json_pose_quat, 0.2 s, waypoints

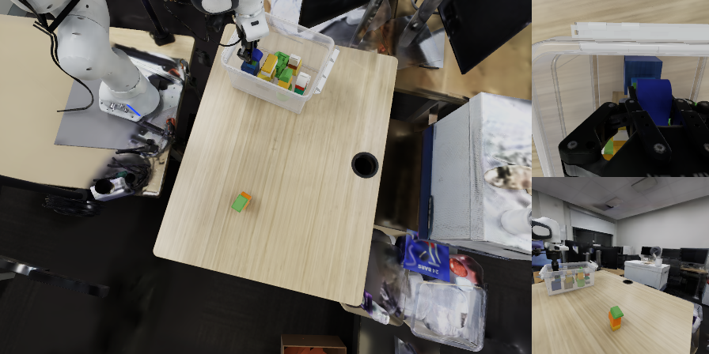R 410 127 97, -1 0 -100, 29 96 0, 32. Camera 531 -458 876, -3 22 -98, 99 12 0
{"arm": {"position": [0.410, 0.127, 0.097], "rotation": [0.003, -0.144, -0.990, 0.001], "gripper": 0.032}}

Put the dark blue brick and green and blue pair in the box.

{"arm": {"position": [0.404, 0.130, 0.093], "rotation": [-0.001, -0.152, -0.988, 0.002], "gripper": 0.000}}
